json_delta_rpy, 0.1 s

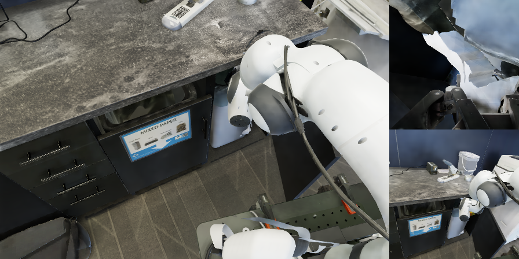R 797 1 -161, 92 -32 -23, 15 83 -54, 38. Camera 25 351 685, 51 -10 -85, -19 -98 0

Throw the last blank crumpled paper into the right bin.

{"arm": {"position": {"x": 3.3, "y": 0.8, "z": -0.2}, "rotation": {"roll": -0.1, "pitch": -0.3, "yaw": 0.5}, "grip": 0.00}}
